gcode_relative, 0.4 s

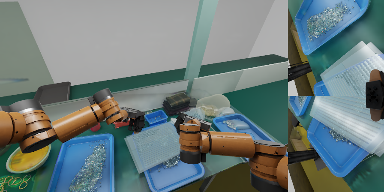R 614 -247 868, -28 40 -87, -18 87 46, 58, tips -94 -73 149, -105 -128 156, -83 -148 154, -37 -91 42, -19 -109 34. L 660 62 868, -49 -8 -87, 75 47 -47, 58, tips -95 73 150, -107 131 155, -84 151 152, -37 91 42, -19 109 35. Base. Camera 93 2 1553, 81 0 -59, 0 -100 0

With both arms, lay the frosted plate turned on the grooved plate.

T1 G91 G1 X4.8 Y-10.9 Z15.1 A0.0 B0.0 C0.0 S69.6
T1 M100 (thumb) 0.1 2.3 2.1
T1 M100 (index) -11.5 -13.5 -0.4
T1 M100 (middle) -9.5 -11.8 -0.8
T2 G91 G1 X10.4 Y4.8 Z17.8 A-0.3 B-0.3 C0.0 S70.7
T2 M100 (thumb) 0.1 -2.2 1.9
T2 M100 (index) -9.6 11.4 -0.3
T2 M100 (middle) -9.1 11.7 -0.3
M100 (base) 0.1 0.1 0.0
